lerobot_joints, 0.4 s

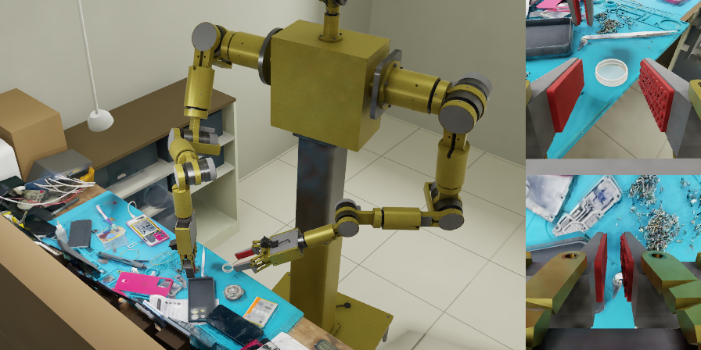R joints -57 100 -139 74 20 -102 -67, 477 -180 28, -2 1 -100, -88 -47 1, 10. L joints -78 -89 151 -96 8 25 2, 374 -76 37, 43 -79 -43, -88 -47 0, 44. Torso joints 375. Base. Camera 1493 699 1283, -70 -43 -56, -53 85 0
{"right_j1.pos": -57.4, "right_j2.pos": 99.8, "right_j3.pos": -138.6, "right_j4.pos": 73.9, "right_j5.pos": 19.7, "right_j6.pos": -102.4, "right_j7.pos": -66.8, "right_grip.pos": 13, "left_j1.pos": -78.3, "left_j2.pos": -88.8, "left_j3.pos": 151.0, "left_j4.pos": -96.4, "left_j5.pos": 7.7, "left_j6.pos": 24.9, "left_j7.pos": 2.4, "left_grip.pos": 53, "t1.pos": 375.0, "forward.pos": 0.0, "left.pos": 0.0, "turn_left.pos": 0.0}

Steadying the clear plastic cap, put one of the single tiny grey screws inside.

{"right_j1.pos": -56.8, "right_j2.pos": 98.8, "right_j3.pos": -140.1, "right_j4.pos": 73.5, "right_j5.pos": 21.1, "right_j6.pos": -101.3, "right_j7.pos": -66.0, "right_grip.pos": 14, "left_j1.pos": -78.3, "left_j2.pos": -88.8, "left_j3.pos": 151.0, "left_j4.pos": -96.4, "left_j5.pos": 7.7, "left_j6.pos": 24.9, "left_j7.pos": 2.4, "left_grip.pos": 55, "t1.pos": 375.0, "forward.pos": -0.1, "left.pos": -0.1, "turn_left.pos": 0.0}
